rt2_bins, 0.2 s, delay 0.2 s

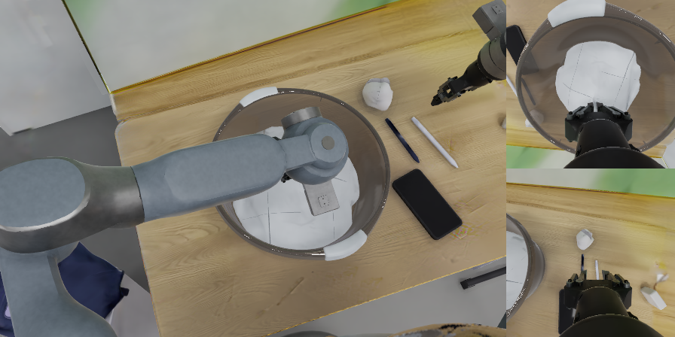R 464 -516 154, 24 3 -97, 9 -100 0, 39. L 439 -161 124, 31 -14 -94, 9 99 -12, 10. Camera 119 63 948, 39 -16 -91, -37 -93 0

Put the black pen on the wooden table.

0 128 128 128 128 128 128 157 126 128 128 128 128 128 255
